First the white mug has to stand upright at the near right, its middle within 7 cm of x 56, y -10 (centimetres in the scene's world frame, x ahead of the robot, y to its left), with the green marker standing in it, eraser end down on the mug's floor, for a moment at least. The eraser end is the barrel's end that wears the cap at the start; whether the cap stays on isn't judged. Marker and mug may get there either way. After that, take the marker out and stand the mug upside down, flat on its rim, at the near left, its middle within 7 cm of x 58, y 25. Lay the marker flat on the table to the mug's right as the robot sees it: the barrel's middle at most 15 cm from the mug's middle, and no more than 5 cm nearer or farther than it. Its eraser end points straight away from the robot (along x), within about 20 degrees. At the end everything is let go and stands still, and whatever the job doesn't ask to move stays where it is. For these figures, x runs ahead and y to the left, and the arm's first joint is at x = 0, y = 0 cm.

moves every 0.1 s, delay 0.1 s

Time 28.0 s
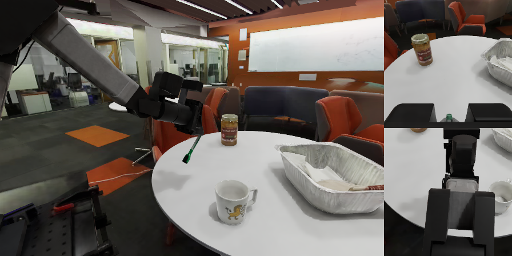C518 R509555400564536568572504431008

R530449466512498482500
R530452466511497482500
R529457466510497483500
R528464466508497484500
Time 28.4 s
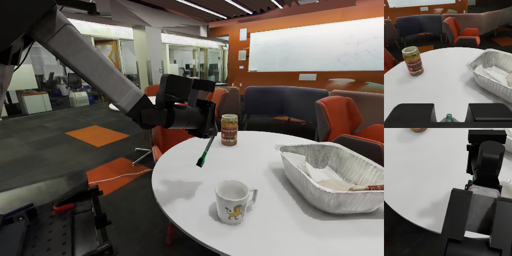C518 R519551389567524570571505430008

R520472476506497487500
R517480478505497489500
R515483480504497490500
R515481480504497490500
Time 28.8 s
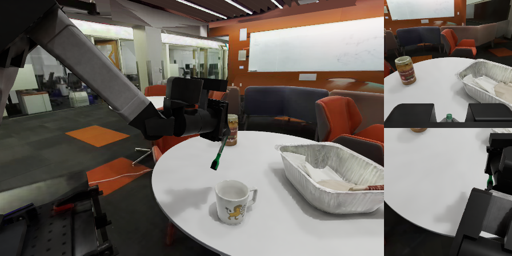C518 R526548380568515571572505431008

R516479479504498490500
R515476481504499490500
R513474487504499490500
R511472490503499491500
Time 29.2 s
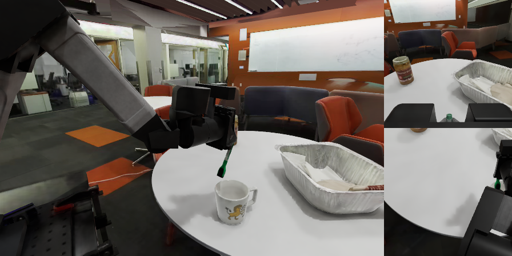C518 R530551375568512573573505431008

R511471491503499491500
R512471490503500491500
R514471488504500491500
R515471488504501491500
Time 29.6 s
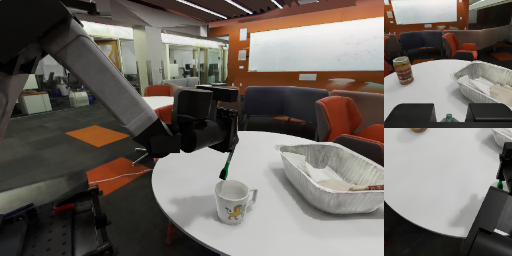C518 R530551373567511573573504432008

R514469490504501491500
R512466493503500491500
R511465496503500491500
R511465496503500491500
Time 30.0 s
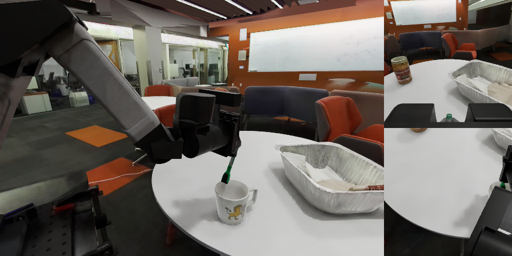C518 R531552371567511573573505432008

R511466495503501491500
R510467495503501491500
R509470496502501492500
R505476497502500494500
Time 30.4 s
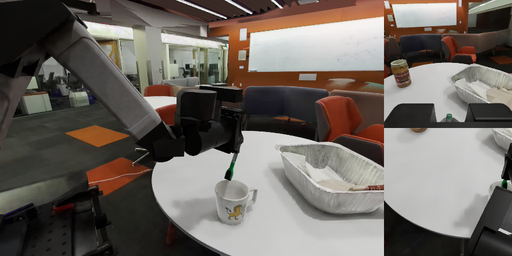C518 R533549371568507573573503432008

R501482499501500496500
R499487500
R499488500
R499489500
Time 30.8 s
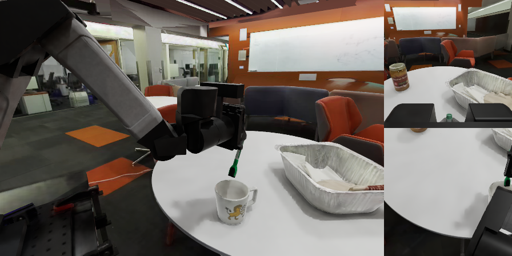C518 R535546370568505573573502432008

R499491500
R499496500
hold
R499504500
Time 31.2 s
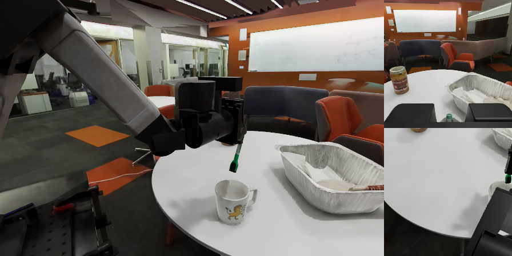C518 R534543370568503573573500432008

R499504500
R499504500
R499504500
R499504500
R499504500
R500504500
R499504500
R499504500
R499504500
R499504500
R500513500
R500523500
R500537500
R499553500
R498561499499500504500
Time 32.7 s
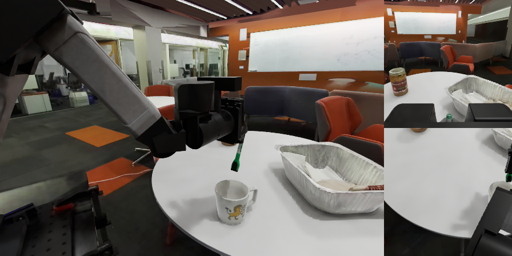C518 R535544370568500573573499432008

R497565499499500504500
R497557499
R498548500
R497535500
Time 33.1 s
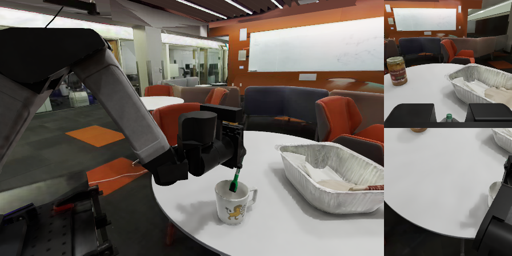C518 R535560370568503573573501432008

R497531499
R497528499
R497532499
R496535500
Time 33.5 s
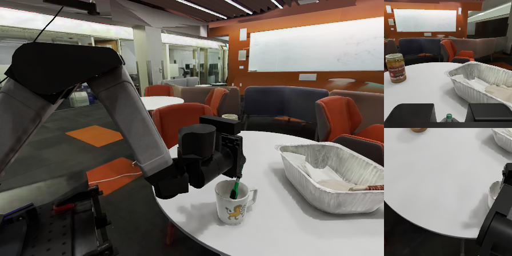C518 R535565370568501573573500432008

R496532499
R497525500
R498522499
R498522500
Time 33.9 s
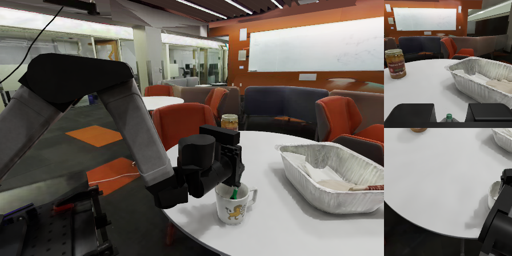C518 R535570370568502573573500432008

R498524499
R499525500
R499521500
R500517500
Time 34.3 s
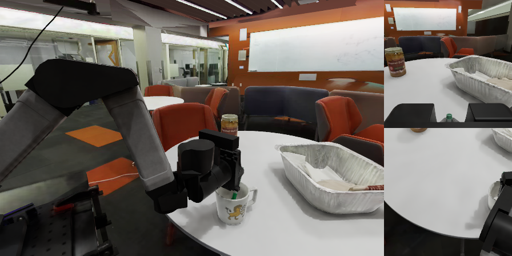C518 R534573370568503573573500432008

R500513500
R501512500
R500512500
R500513500
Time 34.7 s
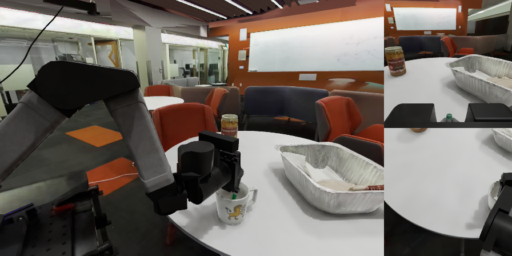C518 R534574370568502573573500432008

R500511500
R501506500
R502499500
R502498501
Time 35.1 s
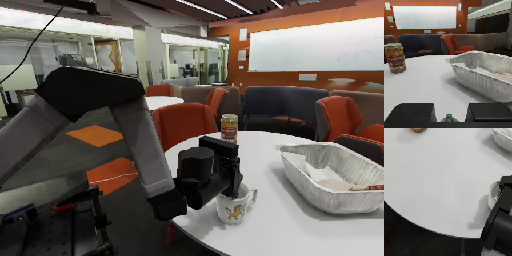C518 R534577370568503573573501432008

hold
hold
hold
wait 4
R500500499500500501521
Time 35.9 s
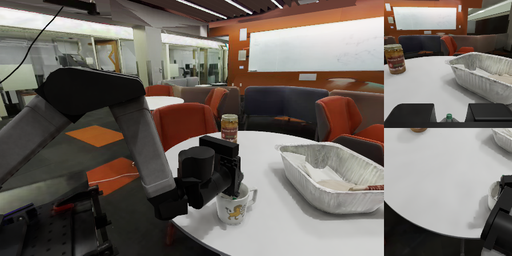C518 R534577370568503573573500432008

R500500500500500501521
R500500500500500501513
hold
hold
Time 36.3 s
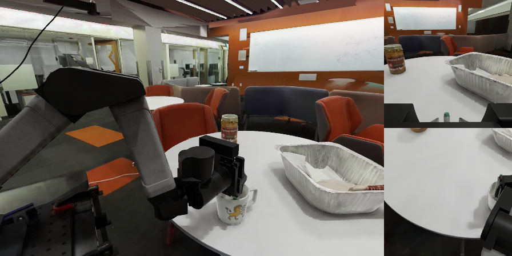C518 R534577370568503573573500432030

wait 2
R499500500498500503500
R499501500496500505500
R499501499490500509500
R500496498486500512500
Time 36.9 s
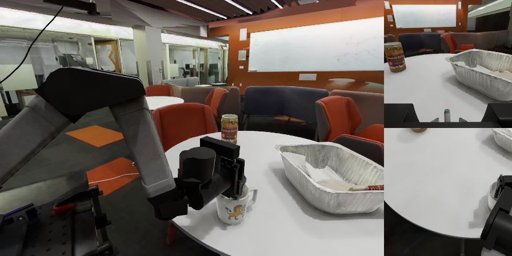C518 R534580370568507573573503432030

R502488498482500513500
R503483499479500513500
R501488498477500515500
R495499496476500519500
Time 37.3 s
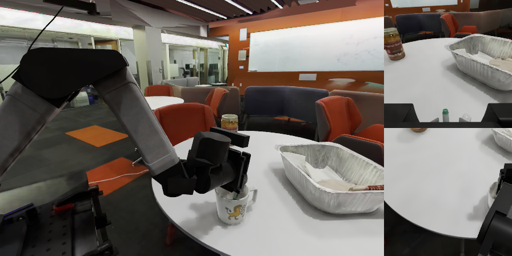C518 R535577370565525572574503433030

R490507493475501521500
R486511490474501522500
R484509489474501522500
R485504489474500521500
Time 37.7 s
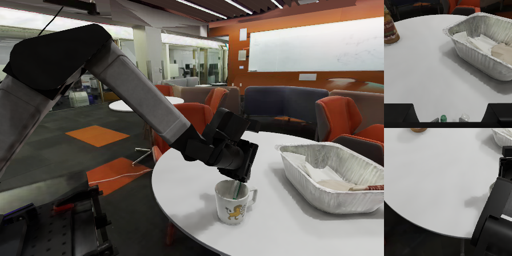C518 R536577371558550565573503432030

R485504489474500521500
R483512487474500522500
R478525485477500522500
R473536483479500522500
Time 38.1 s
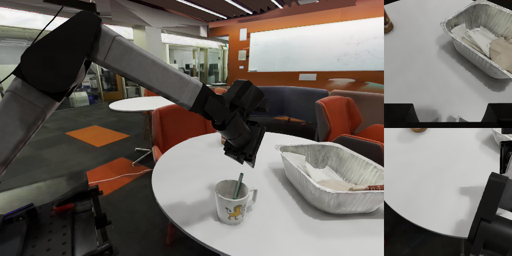C518 R539569372552566555573500432030

R471537482483500518500
R477528485487499512500
R484518489491499507500
R491511494493499503500
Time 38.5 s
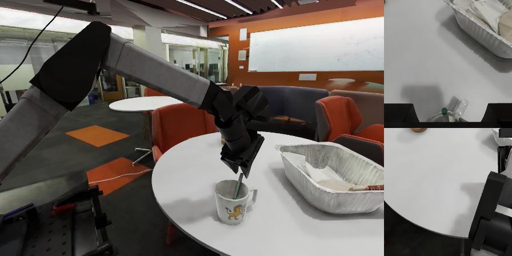C518 R534576369541578546572503431030

R494509496494499502500
R495508496495498501500
R496507497496498501500
R498506498497499501500
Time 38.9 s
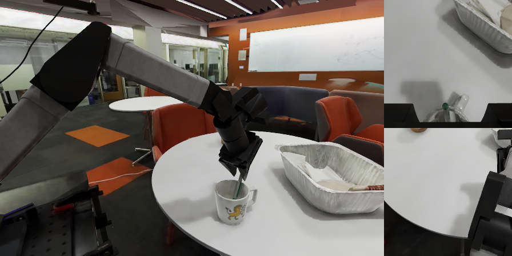C518 R533577368539581544573502431030

R498505499
R499503500
hold
R502497501
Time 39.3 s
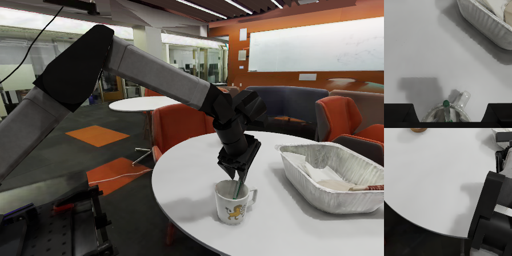C518 R532579367538582542573501432030

R502497501
R502497501
hold
hold
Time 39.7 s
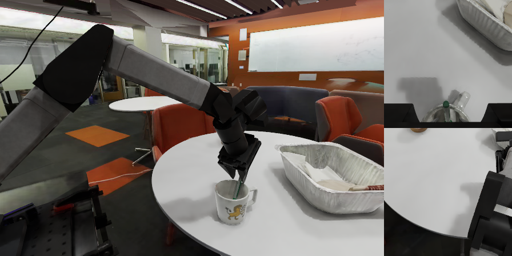C518 R532578368538582542573501432030

hold
R503501504
R505504507
R506506508
R501507506
R499508505
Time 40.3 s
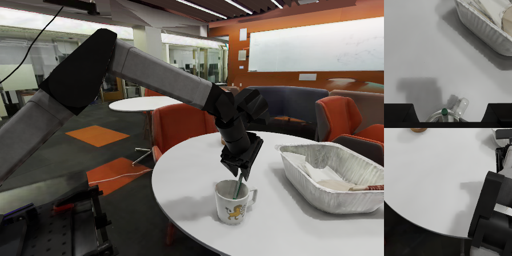C518 R535578370540581543573500432030

R500507505
R502507506
R503507506
R500507504
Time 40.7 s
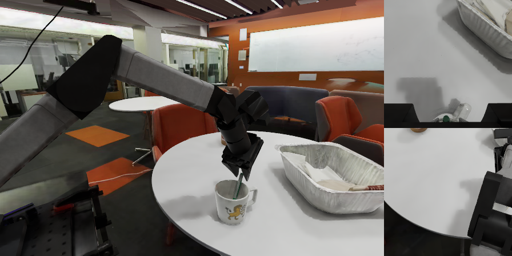C518 R536579372539581543574500433030

R498506502
R496505500
R497504500
R497504500
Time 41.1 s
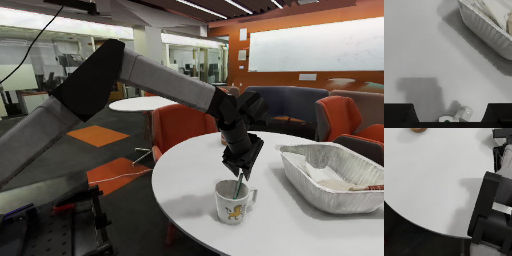C518 R536580372539581543574500433030

R497504500
R498504500
R498503500
R498502500
hold
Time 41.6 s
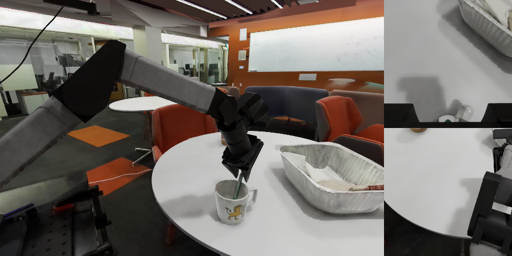C518 R535581372538582543573501432030

hold
hold
R501499500501499499495
R501499500501499499495
